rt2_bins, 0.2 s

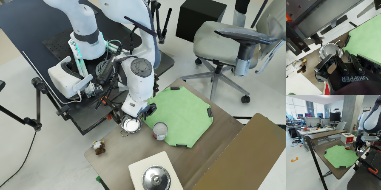R 446 -42 36, -2 -1 -100, 45 90 -2, 36. Camera 760 -299 810, -43 37 -82, 65 76 0

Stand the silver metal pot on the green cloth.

0 128 128 128 128 128 128 152
